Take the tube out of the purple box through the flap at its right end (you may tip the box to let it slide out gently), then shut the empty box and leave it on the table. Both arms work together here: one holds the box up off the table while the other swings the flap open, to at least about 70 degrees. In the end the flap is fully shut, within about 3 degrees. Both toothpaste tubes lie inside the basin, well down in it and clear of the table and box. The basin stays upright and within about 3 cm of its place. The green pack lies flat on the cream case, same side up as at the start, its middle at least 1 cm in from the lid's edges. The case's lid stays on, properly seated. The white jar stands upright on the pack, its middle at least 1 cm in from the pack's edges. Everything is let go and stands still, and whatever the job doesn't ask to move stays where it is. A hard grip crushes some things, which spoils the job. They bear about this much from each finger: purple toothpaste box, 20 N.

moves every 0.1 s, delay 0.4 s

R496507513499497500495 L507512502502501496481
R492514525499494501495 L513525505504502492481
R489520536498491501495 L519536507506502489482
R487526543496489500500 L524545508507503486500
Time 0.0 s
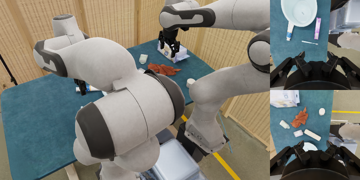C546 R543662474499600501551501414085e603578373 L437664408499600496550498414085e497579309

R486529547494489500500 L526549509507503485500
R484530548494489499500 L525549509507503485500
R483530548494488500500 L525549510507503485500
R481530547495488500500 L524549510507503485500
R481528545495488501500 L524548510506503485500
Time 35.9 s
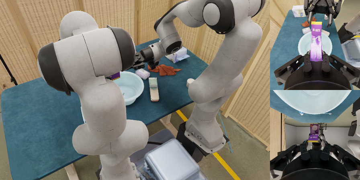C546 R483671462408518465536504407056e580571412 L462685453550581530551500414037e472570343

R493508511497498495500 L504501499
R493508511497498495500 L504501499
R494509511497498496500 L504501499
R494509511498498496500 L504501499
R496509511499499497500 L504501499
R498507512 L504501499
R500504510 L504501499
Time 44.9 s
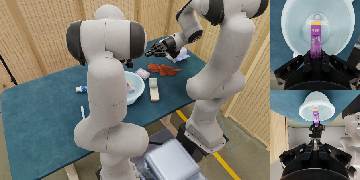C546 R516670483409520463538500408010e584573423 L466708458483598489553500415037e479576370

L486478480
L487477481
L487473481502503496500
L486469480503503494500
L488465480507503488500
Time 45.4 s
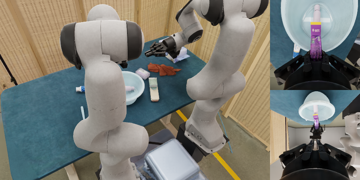C546 R516670483409520463538500408010e584573423 L459704454480597489553501415037e477574365

L492462480509502482500
L502469483512502476500
L509477486514502474500
R488494493 L515487490514502475500
R476488486 L518494495514502477500
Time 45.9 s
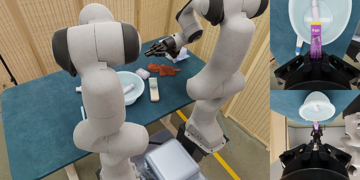C546 R516670484409520463538500407010e584573423 L452694452483598492552502415037e474572356

R472487483 L518498497512501482500
R467484476 L519500500512501483500
R465483473 L521500502513501482500
R470485475 L520499502512502483500
R470486475 L518498501512501483500
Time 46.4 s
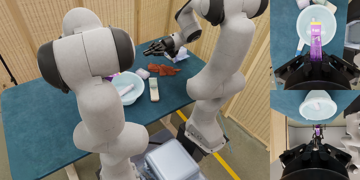C546 R512668483409519463538501407010e584572422 L452686450511599505552499415037e471570344

R472488477 L517497501512501484500
R474489478 L516497501512501485500
R481493482 L514497500510501488500
R484496484 L513497499509500489500
R487498486 L513497499509500490500
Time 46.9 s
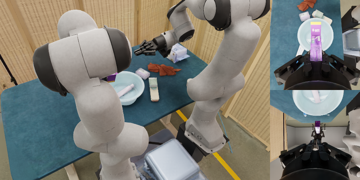C546 R500662476409519463538501408010e583571414 L457686451529594515551498414037e469571343

R487499488 L513497499509500490500
R488500488 L512497499508500491500
R489500489 L512497498507500492500
R490500489 L511497498507501492500
R491500490 L511497498507501492500
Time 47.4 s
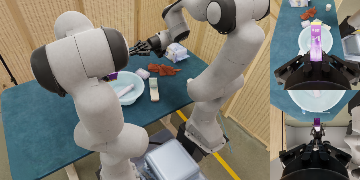C546 R492660471409520463538501408010e583570409 L459686453540589522551498414037e468571343

R491499490 L511497498507501492500
R493499491 L510498498506500493500
R495499492 L509498498505500495500
R498500493 L508498498504500496500
R499500494 L508498498504500496500
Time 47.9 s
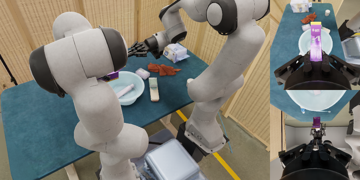C546 R489660469409520463538501408010e583570409 L460685453546585526551499414037e467571343

R499500494 L508498498504500496500
R499499495 L508498498504500496500
R499499496 L506498497503501497500
L504498497
L503497498
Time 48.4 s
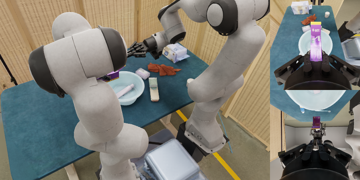C546 R487660468409520463538501408010e583570408 L461685453548583528551499414037e467571342

L502497499
L501498500
hold
hold
hold
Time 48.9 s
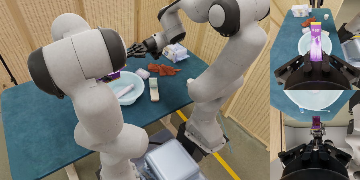C546 R487659467409520463538500407010e583570407 L463685453550581529551500414037e467571342

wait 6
R493509496501500499500
R487518492
R487527492
R490533493
R498536499
R504536505
R506535508
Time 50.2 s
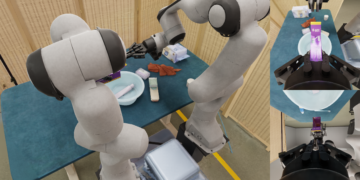C546 R486661466409521464537499407010e583570407 L463684453551581530551500414037e466571341

R507534510
R503534508
R499534506
R492532502 L499501501
R488529501
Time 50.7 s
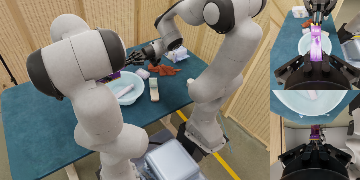C546 R486671464410522463537498407010e580571413 L463685452551581530551500414037e466571341

R487523500
R484519499 L499499501
R483515499503499500500 L499499501
R483513499503499500500 L499499501
R485511499503499501500 L499499501
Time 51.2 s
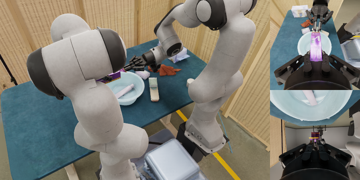C546 R486680464409521464536498407010e576573420 L463685452551581529550500414037e467571341

R485509499503498501500
R485507499503498501500
R484507498502498501500
R485506498502498501500
R487506499502498501500
